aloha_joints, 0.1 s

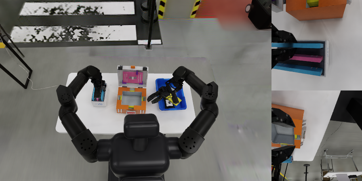R joints -91 -44 103 -67 43 -77 -9, 397 -121 223, -25 72 -65, -7 65 75, 52. L joints -87 39 -92 -59 -51 -62 -43, 547 265 144, 17 -1 -98, 5 100 0, 12. Camera -129 30 1339, 49 -3 -87, -3 -100 2
[-1.511, 0.676, -1.611, -1.030, -0.884, -1.083, -0.743, 0.12, -1.593, -0.770, 1.805, -1.177, 0.754, -1.338, -0.151, 0.50]

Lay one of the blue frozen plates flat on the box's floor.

[-1.562, 0.696, -1.597, -1.053, -0.803, -1.129, -0.822, 0.00, -1.582, -0.624, 1.978, -0.939, 0.348, -1.366, 0.014, 0.28]
